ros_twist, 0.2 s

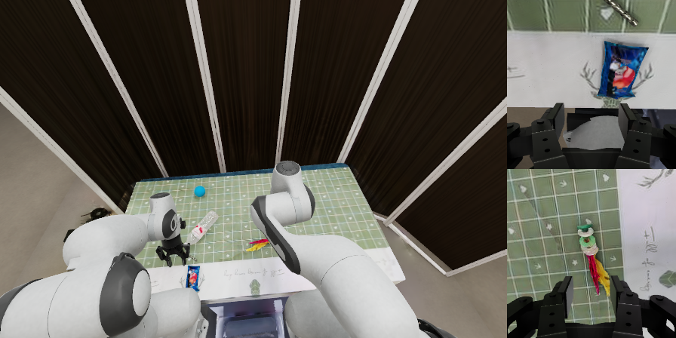R 324 -143 276, 3 0 -100, -100 4 -3, 35. L 209 296 122, -47 -3 -88, 7 -100 0, 50. Camera -80 -44 1064, 65 0 -76, -2 -100 -2

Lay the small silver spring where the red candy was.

right_twist: {linear: {x: -0.031, y: 0.234, z: -0.101}, angular: {x: 0.00, y: 0.01, z: -0.31}}
right_gripper: {position: 0.032}
left_twist: {linear: {x: 0.078, y: 0.218, z: 0.138}, angular: {x: 0.00, y: 0.00, z: 0.00}}
left_gripper: {position: 0.050}
